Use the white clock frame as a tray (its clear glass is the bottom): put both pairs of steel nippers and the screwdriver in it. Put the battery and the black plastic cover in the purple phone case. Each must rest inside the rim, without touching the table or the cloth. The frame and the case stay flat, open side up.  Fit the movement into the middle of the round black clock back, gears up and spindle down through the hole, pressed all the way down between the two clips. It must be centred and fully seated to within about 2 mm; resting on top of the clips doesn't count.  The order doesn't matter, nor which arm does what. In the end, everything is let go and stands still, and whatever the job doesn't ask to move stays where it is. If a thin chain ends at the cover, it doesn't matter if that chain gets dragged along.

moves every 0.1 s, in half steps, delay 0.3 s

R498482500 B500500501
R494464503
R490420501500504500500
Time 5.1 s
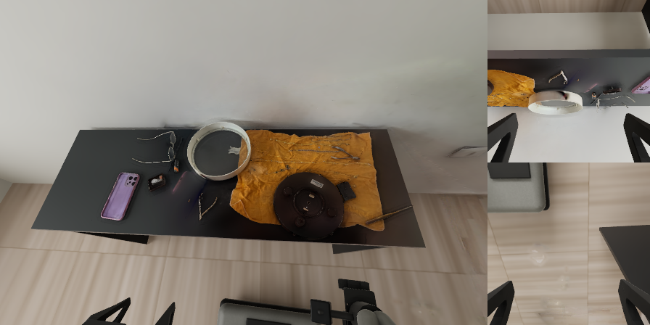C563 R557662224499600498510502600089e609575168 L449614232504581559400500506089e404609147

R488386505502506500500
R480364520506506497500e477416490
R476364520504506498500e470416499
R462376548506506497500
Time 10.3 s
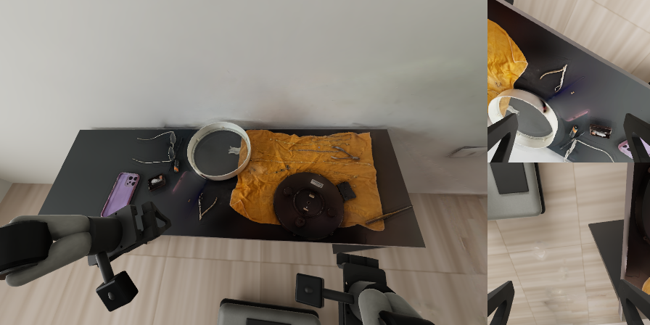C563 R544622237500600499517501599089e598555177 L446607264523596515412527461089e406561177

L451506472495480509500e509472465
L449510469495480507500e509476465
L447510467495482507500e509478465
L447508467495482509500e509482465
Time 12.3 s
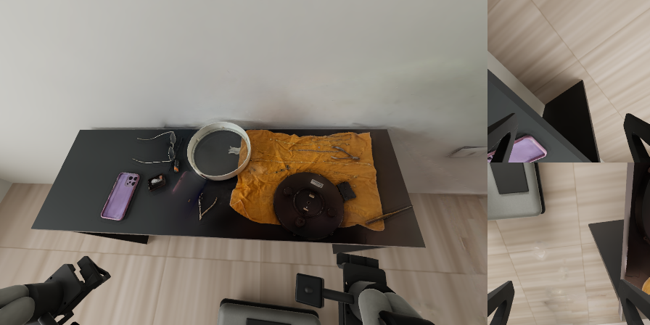C563 R544622237500600499517501599089e598555177 L410621235501600500435500424089e412549152

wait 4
B505500500
B510500500
B515500500
B518500500
B519501500
B519501500
B520501500
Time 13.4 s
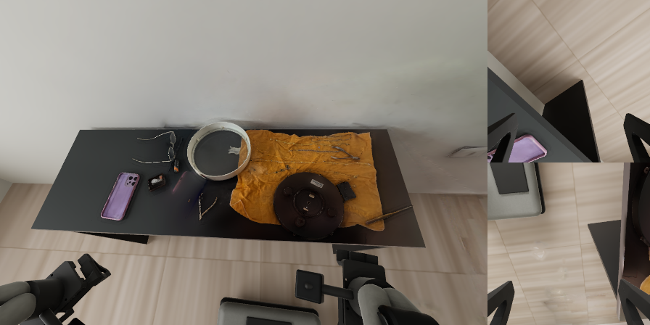C563 R545622239500600499517501599089e598555179 L410622237501600500435500424089e412549154

B520501500
B520501500
B520501500
B519501500
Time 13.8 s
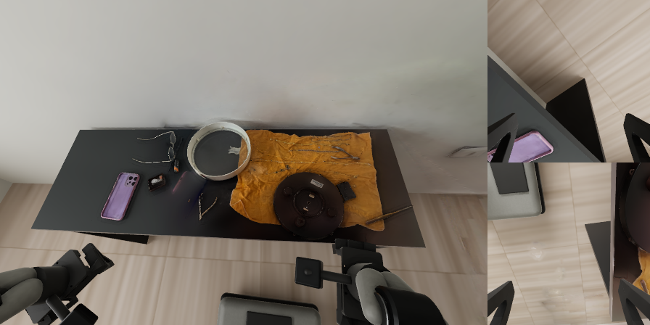C563 R545622244500600499517501599089e599555184 L410622242501600500435500424089e412549159

B519501500
B519501500
B519501500
B519502500
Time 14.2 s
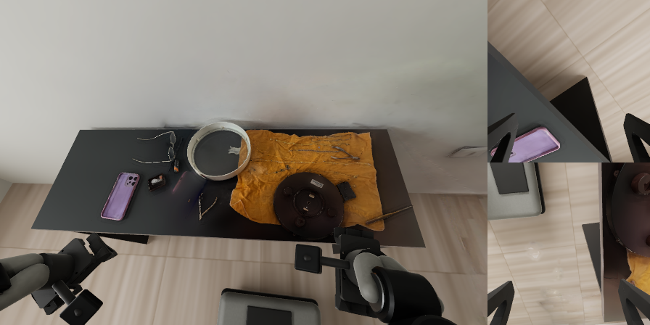C563 R545622249500600499517501599089e599555189 L411622247501600500435500424089e413549164

B519502500
B519502500
B519501500
B520501500
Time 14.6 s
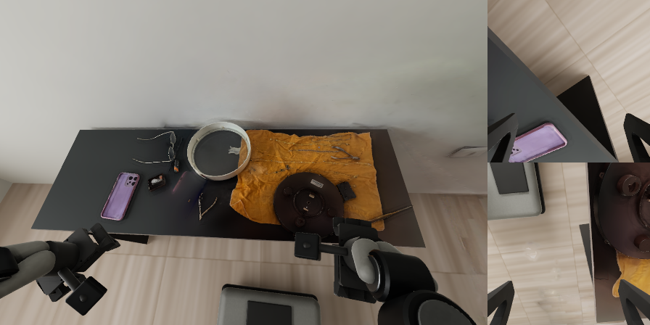C563 R546622254500600499517501599089e599555194 L411622252501600500435500424089e413549169

B520501500
B520501500
B519501500
B519501500
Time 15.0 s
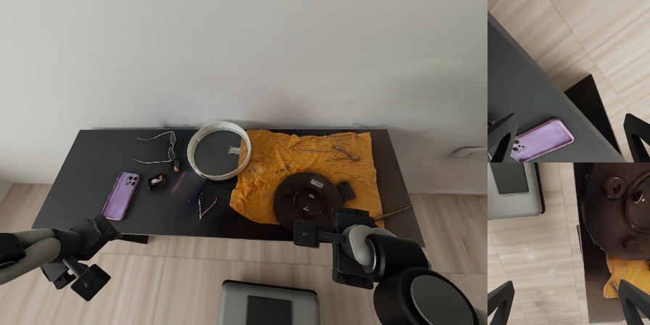C563 R546622259500600499517501599089e600555199 L411622257501600500435500424089e413549174

B519502500
B519502500
B520502500
B520501500
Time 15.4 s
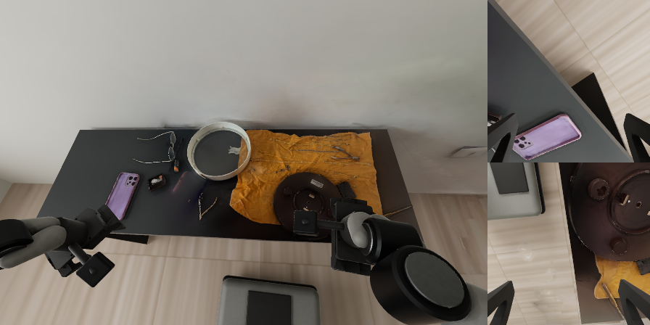C563 R546622264500600499517501599089e600555204 L412622262501600500435500424089e414549179

B520501500
B519501500
B519501500
B519501500
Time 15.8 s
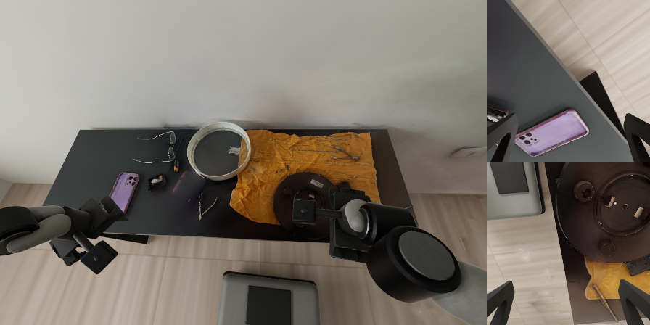C563 R547622269500600499517501599089e600555209 L412622267501600500435500424089e414549184

B519501500
B519501500
B519502500
B519502500
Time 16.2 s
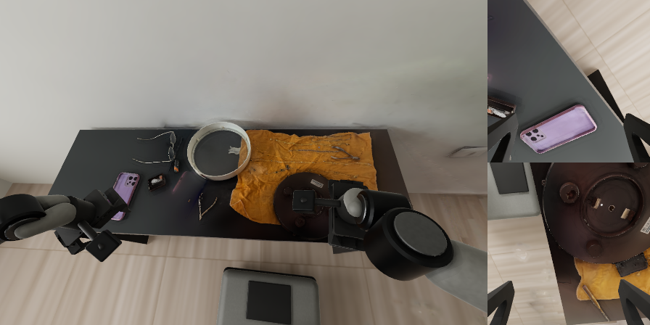C563 R547622274500600499517501599089e601555214 L412622272501600500435500424089e414549190

B520502500
B520501500
B520501500
B519501500
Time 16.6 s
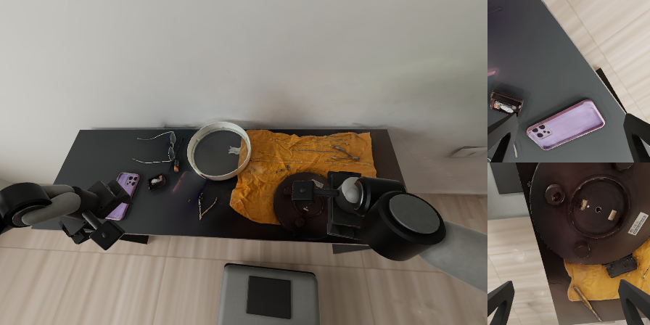C563 R547622279500600499517501599089e601555219 L413622277501600500435500424089e415549195

B519501500
B519501500
B519501500
B519502500
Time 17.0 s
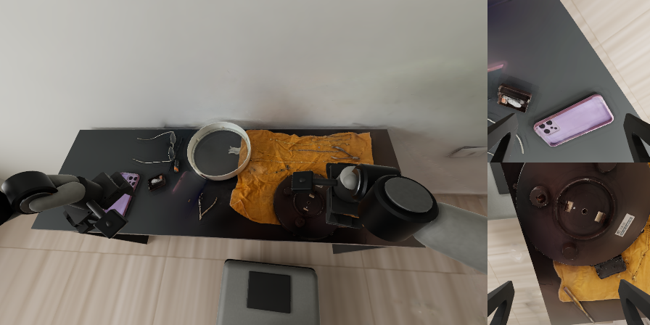C563 R548622284500600499517501599089e601555224 L413622282501600500435500424089e415549200

B519502500
B519502500
B520501500
B520501500
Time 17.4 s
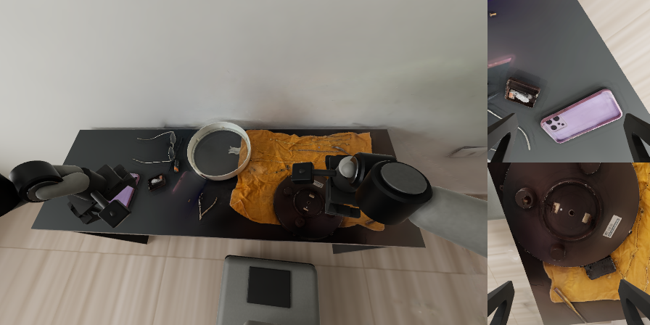C563 R548622289500600499517501599089e602555229 L413622287501600500435500424089e415549205

B520501500
B519501500
B519501500
B519501500
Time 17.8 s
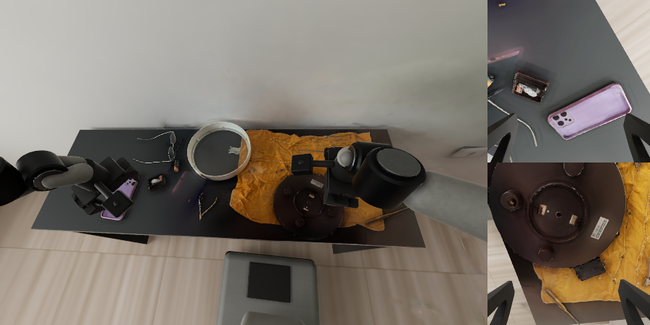C563 R548622294500600499517501599089e602555234 L414622292501600500435500424089e415549210

B519501500
B519502500
B515502500
B510501500
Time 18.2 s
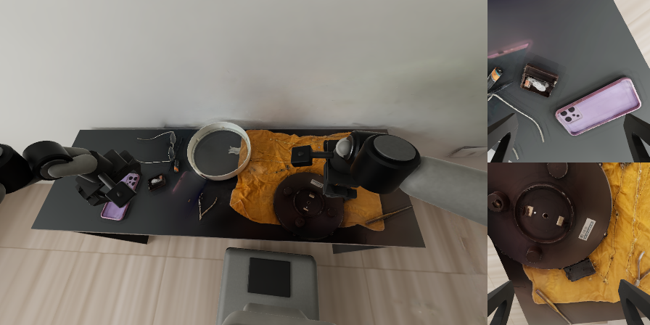C563 R549622299500600499517501599089e602555239 L414622297501600500435500424089e416549215

B505501500
hold
hold
hold
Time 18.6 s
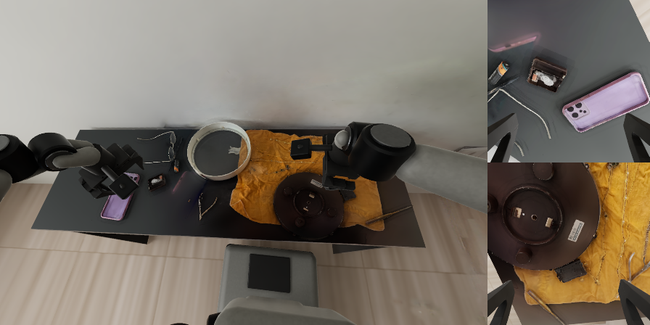C563 R549622303500600499517501599089e602555243 L414622301501600500435500424089e416549219

R511506511500504500469 L501508506498508500489
R522510522500506500469 L503516514496516498489
R547522548500510500482 L512534525492530497494
R564530566500512500500 L517548533489540495500
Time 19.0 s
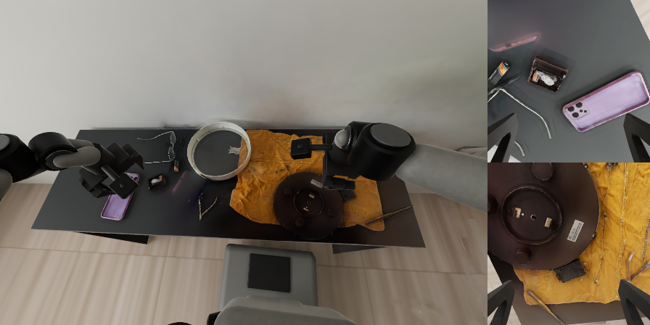C563 R549622304500600499517501598083e602555243 L414622301500600500435500424087e416549220

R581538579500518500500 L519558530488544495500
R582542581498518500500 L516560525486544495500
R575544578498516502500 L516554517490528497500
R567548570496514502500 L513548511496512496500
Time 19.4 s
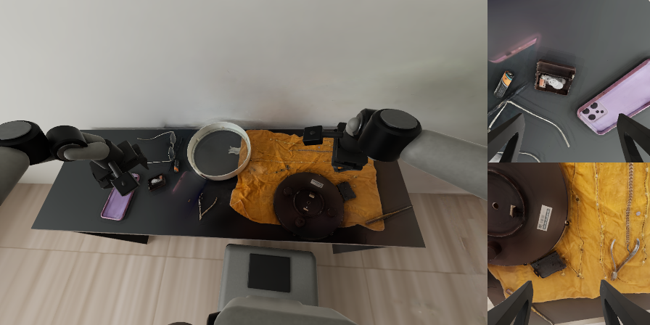C563 R560626315501600501525499597057e603558245 L415628307501600495421498439078e416550231

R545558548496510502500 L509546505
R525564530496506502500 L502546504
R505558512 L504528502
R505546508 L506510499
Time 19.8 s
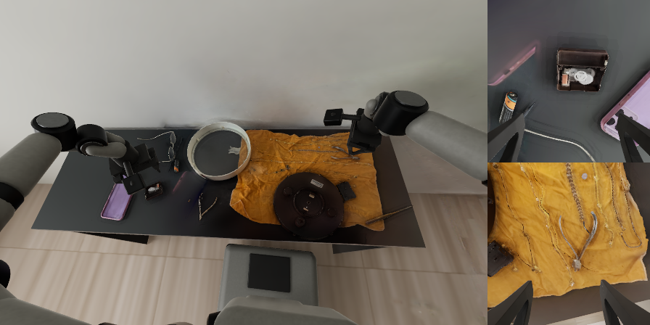C563 R576634330501600501537499593057e602564251 L417638310502599490412497453078e417555243

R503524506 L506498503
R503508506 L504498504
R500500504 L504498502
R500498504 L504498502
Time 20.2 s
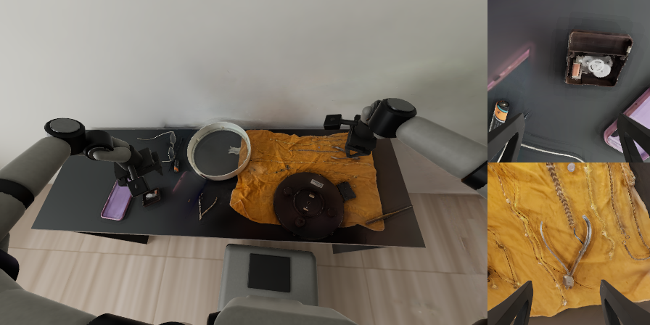C563 R577644332499600498538502592057e602570254 L416643310502599489412497453078e417557244

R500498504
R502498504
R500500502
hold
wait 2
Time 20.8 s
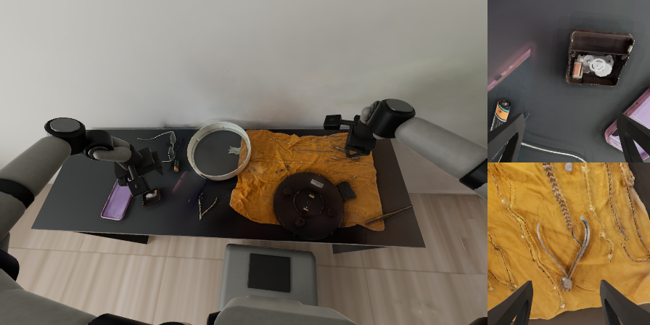C563 R578645333499600499538501592057e602571254 L417643310502599489412497454078e417556244

hold
L500484498
L500468496
L497458486
L492458475500504502500
L487476451502510500500
L488492437504514498500
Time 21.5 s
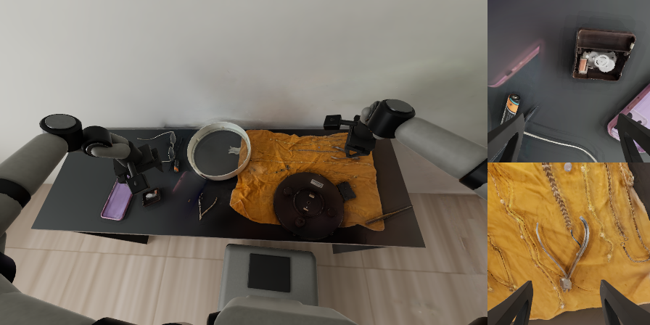C563 R578645333500600499538501592057e602571254 L418639311503600491411498454078e417555243

L487518443502510498500
L488532457
L494540474
L496546482
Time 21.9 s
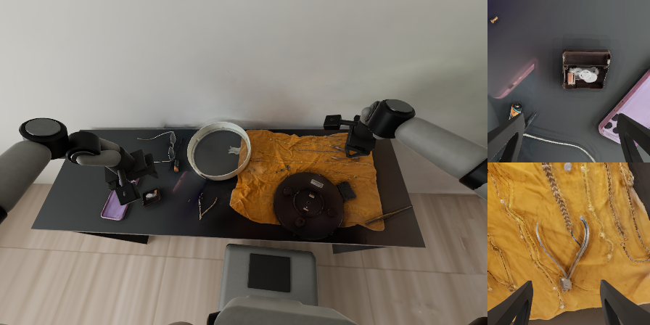C563 R578645333500600499538501592057e602571254 L417635303503600493408500460078e416552235

L493530491
L495514492
L496504496
L496504496
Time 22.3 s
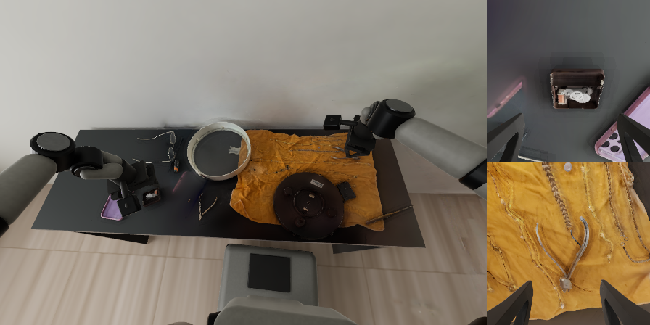C563 R578645333500600499538501592057e602571254 L417641299503600494408501461078e415553233

L496504496
L496504496
L496502496
L498502498
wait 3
R502510500500492498500
R502522498500486498500
R501532494500486500500 L496516496502500500500
R505542491498490500500 L493534493
R507544489 L497544490
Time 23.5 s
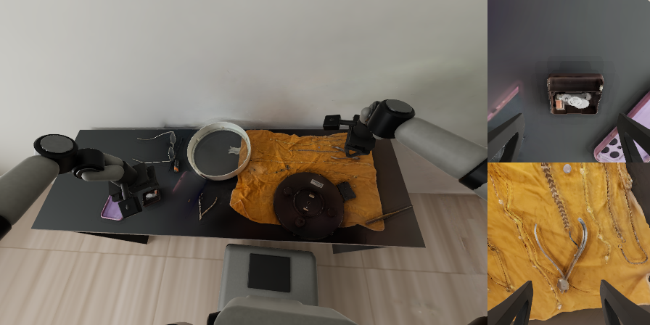C563 R577645334500600500535500594057e602571254 L417642299503600493408500461078e415553233

R501542492 L502542496
R502532496 L504530502
R500524496 L506522501
R498514496500500500460 L506510501502502500460
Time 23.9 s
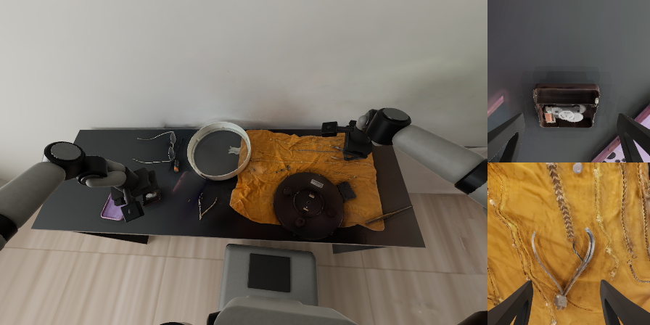C563 R578652333500600501529500596057e603574254 L415649297503600494408500460078e414554233

R500508498500500500460 L506502501502502500460
R500506496498500500460 L506500501500502498460
R502506496500500498476 L502498502500500498460
R502504496498500498476 L504498502500500498460
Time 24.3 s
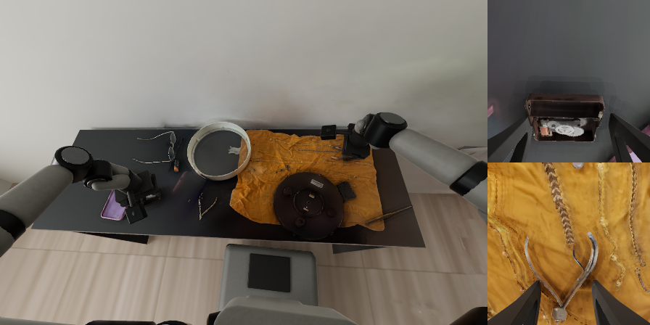C563 R578655333500600500529500596034e603576254 L415652297503600494408500461059e414556235

R501504494498500500476 L502498502500500500460
R499490494 L502474502
R499476494 L502448502
R499446494 L500434502
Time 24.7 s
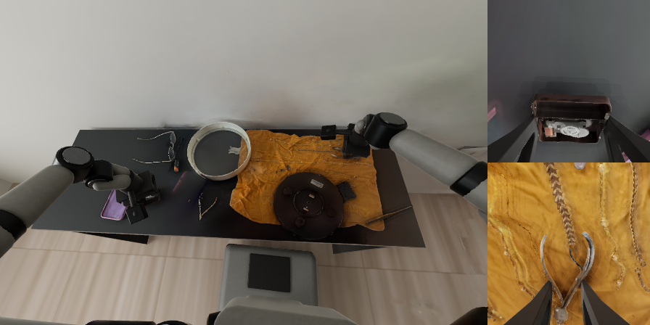C563 R578655333500600501529499596024e603575254 L415652297503600494408500461054e414555234

R499422494 L496430504
R499430494 L496456502
R499454492 L496482502
R497480490
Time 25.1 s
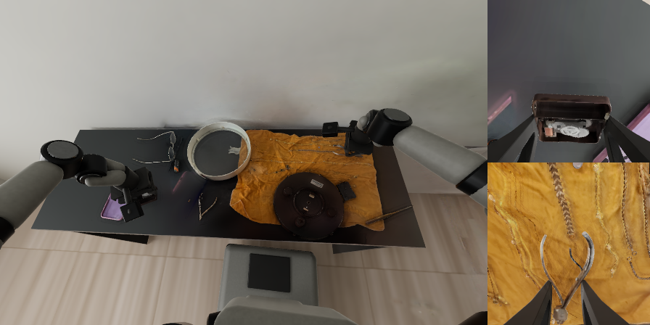C563 R578648333500600501529499596024e603573253 L416644297503600493408500461054e414554232

R497494492
R497498492
R497498492
R497498492
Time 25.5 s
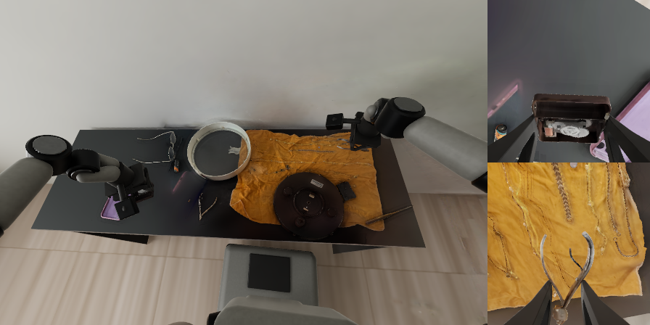C563 R579641333501600501529498596024e603568252 L416640298503600494408501461054e415552231

R497498492
R500498496
hold
hold
hold
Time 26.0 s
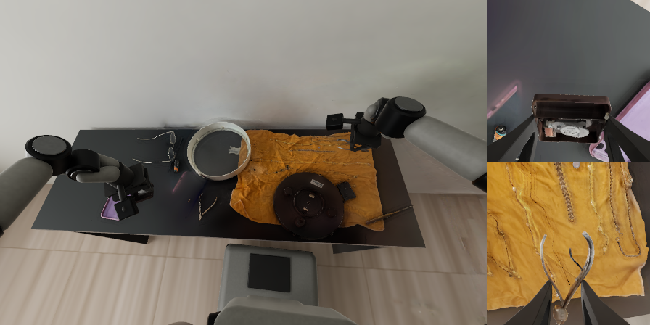C563 R578641333501600500529500596024e603568252 L416640297503600494408500461054e415552231

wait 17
L518500500502504500490
L534498499504508500490
L578496499508516499490
L606496500510522499490
L628494498512526499490
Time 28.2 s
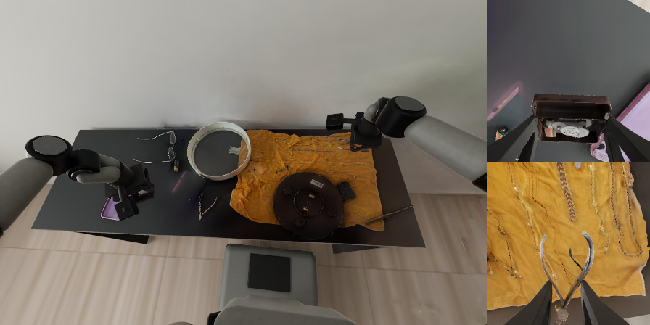C563 R578640332500600500529500596024e603568252 L418640297503600494407501463054e415552230

L631492500512526501490
L636492498512528501490
L639494499512528499490
L638494497512528499490
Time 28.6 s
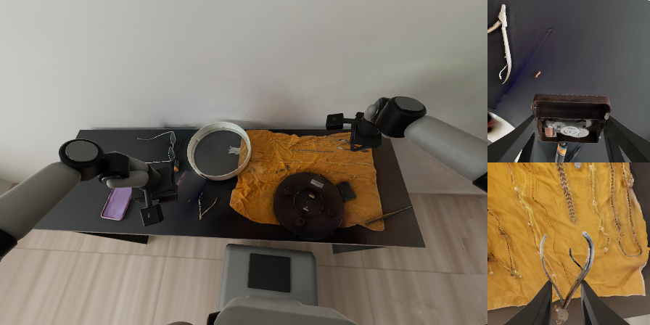C563 R578640332500600500529500596024e603568252 L439639296504600500403503477054e415551228

L636494496512526499490
L638494493512528499490
L640496493512528499490
L642496493512528499490
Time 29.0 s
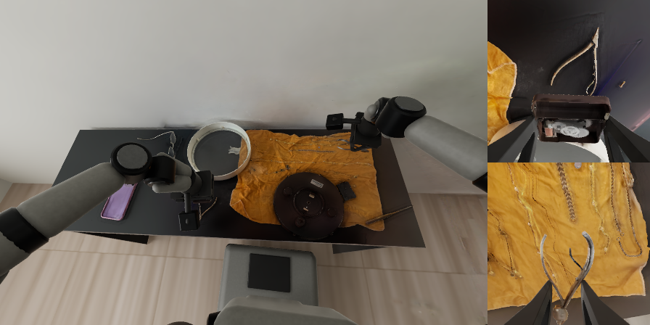C563 R578640332500600500529500596024e603568252 L466638295505600507400505496054e417550233

L642494493512528499490
L642494493510530499490
L644496489510530499490
L643498487510528497490
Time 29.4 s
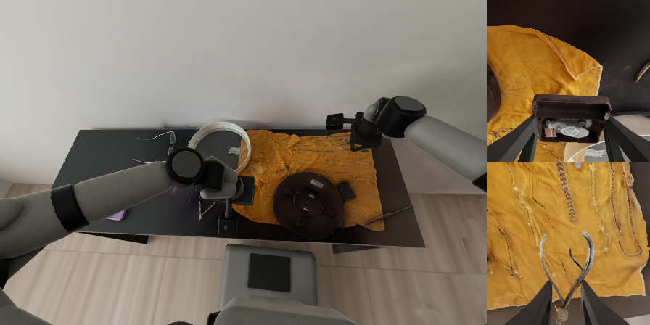C563 R578640332500600500529500596024e603568252 L492637294507599514401505514054e422550246

L644498489510528497490
L626506492510526499490e591514576
L614514490508524499490e588516562
L575528491506516497490
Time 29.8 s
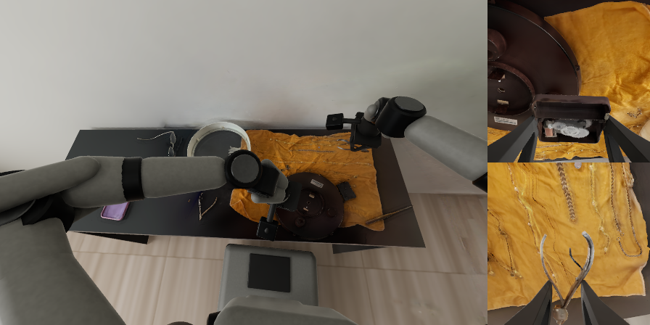C563 R578640332500600500529500596024e603568252 L520636293510598520406503534054e435553264

L544540494504506498490
L518540496
L508532499
L508514499
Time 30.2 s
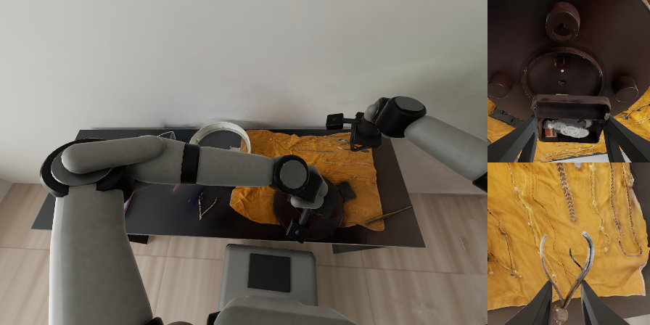C563 R578640332500600500529500596024e603568252 L538640291514596523411502546054e449556276

L506504499
L508498499
L508500499
L508500499
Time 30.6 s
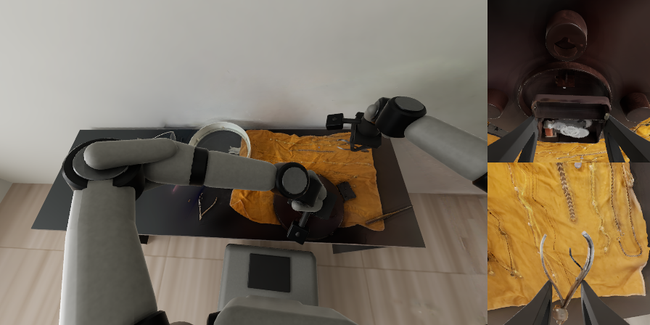C563 R578640332500600500529500596024e603568252 L539645291513597523411501546054e451559278

L508498499
L504500500
hold
hold
hold
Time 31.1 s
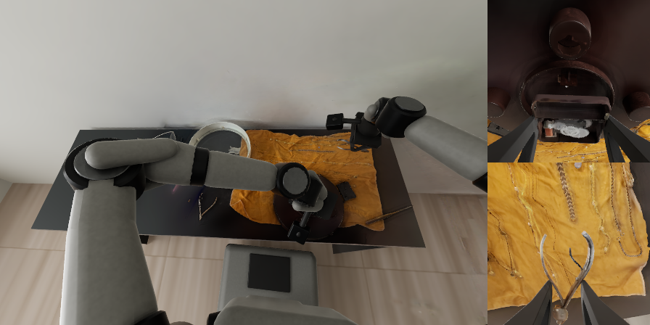C563 R578640332500600500529500596024e603568252 L540645292514596523411502546054e451559278

hold
L502500500500502498490
L506502499
L504504498
L502506500
L498508502
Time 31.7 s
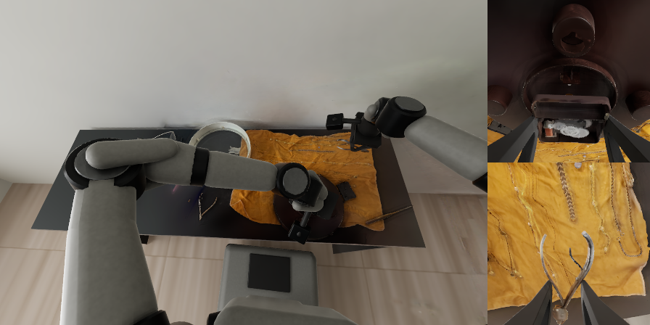C563 R578640332500600500529500596024e603568252 L540645292515596523411503546054e451560278

L498508502
L500504500
L500502502
hold
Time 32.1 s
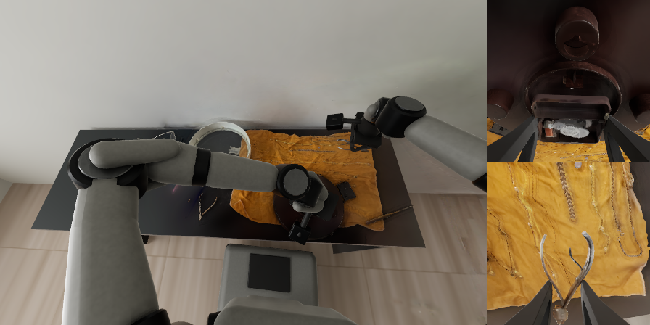C563 R578640332500600500529500596024e603568252 L541646291515596523412503547054e451560278

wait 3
L498502502
hold
L498504502
L498508502
L498510500
L500510498
L502504500
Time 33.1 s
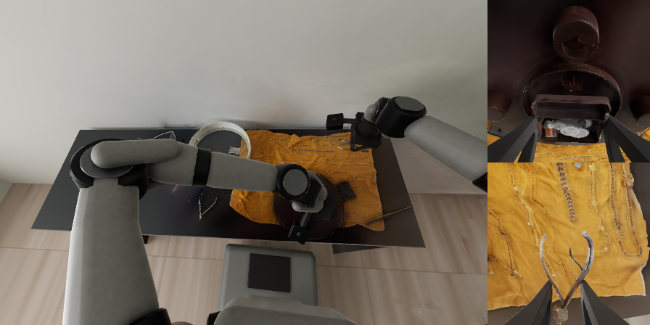C563 R578640332500600500529500596024e603568252 L540647292515596523411503546054e451561279

hold
hold
hold
L500504502
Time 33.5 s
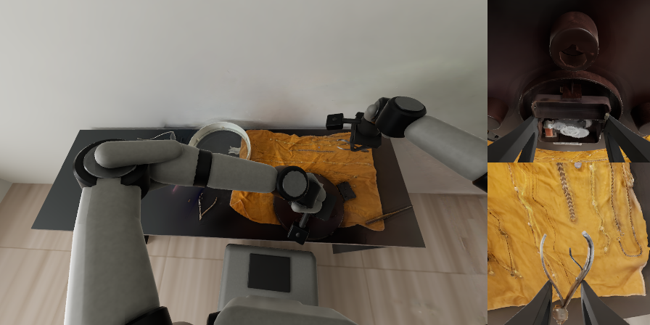C563 R578640332500600500529500596024e603568252 L540648291515596523412503546054e452562279

L500508502
L498512500
L498514500
L498514498
L500512498498502500490
L498512498
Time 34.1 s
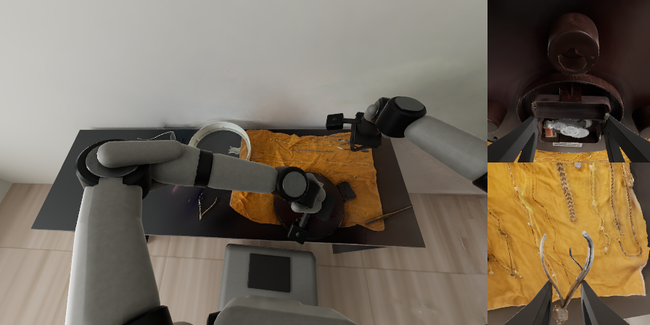C563 R578640332500600500529500596024e603568252 L540649292515596523412503546054e452562279

L496510498
L494504499
L494496499
L494492499
